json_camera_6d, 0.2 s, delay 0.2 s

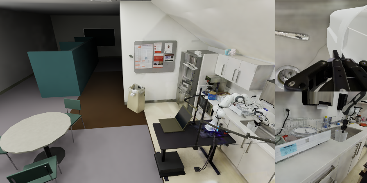R 1913 562 2324, -3 85 52, -9 -52 85, 4. Camera 1689, 0 -90 -43
{"arm": {"position": [1.913, 0.562, 2.324], "rotation": [-0.995, 0.026, -0.094, -0.093, -0.521, 0.848], "gripper": 0.004}}

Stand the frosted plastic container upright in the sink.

{"arm": {"position": [1.930, 0.563, 2.326], "rotation": [-0.994, 0.047, -0.104, -0.113, -0.512, 0.852], "gripper": 0.000}}
